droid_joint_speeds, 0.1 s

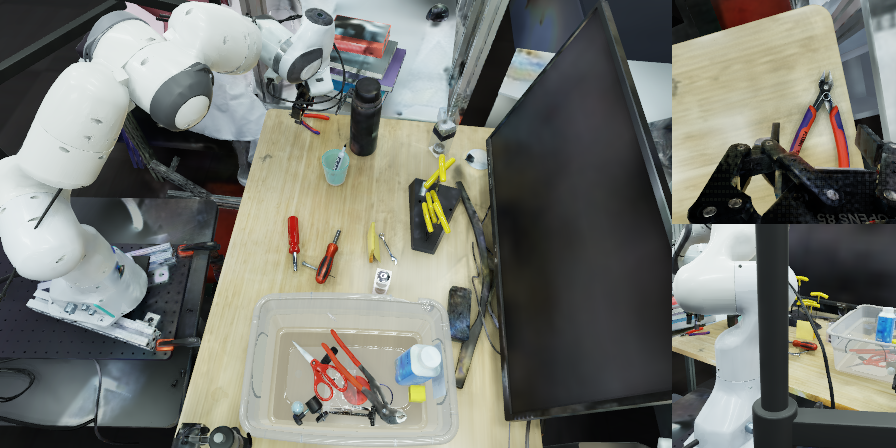R joints 33 46 20 -88 -5 130 72, 422 551 40, -19 7 -98, 40 92 -1, 75. Camera 530 -382 977, -1 50 -86, 100 1 0

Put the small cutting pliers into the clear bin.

[0.00, 0.00, 0.00, 0.00, 0.00, 0.00, 0.00, 0.15]
